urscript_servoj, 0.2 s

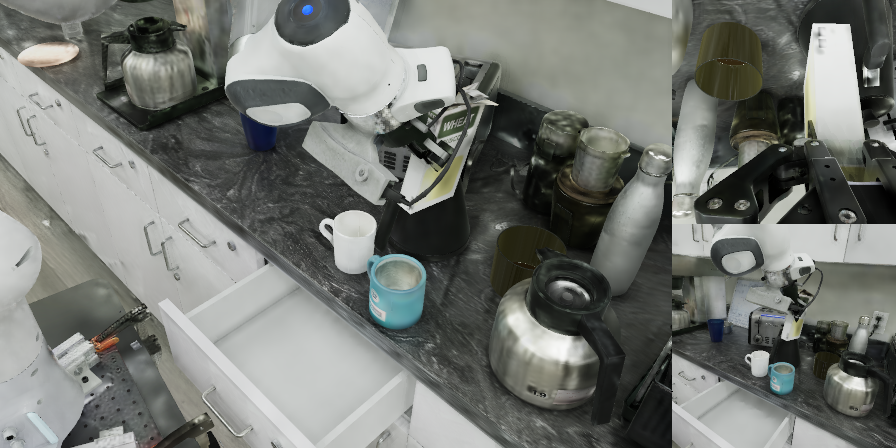R joints 32 -12 -46 -138 33 163 -51, 586 -146 453, 63 12 -77, -9 99 8, 21. Camera 88 -651 925, 43 63 -65, 83 -56 0
servoj([0.5506, -0.2035, -0.8076, -2.4069, 0.5770, 2.8448, -0.8880])
rq_move(194)

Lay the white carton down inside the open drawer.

servoj([0.2914, -0.3668, -0.5835, -2.5256, 0.3098, 2.7544, -0.5212])
rq_move(197)
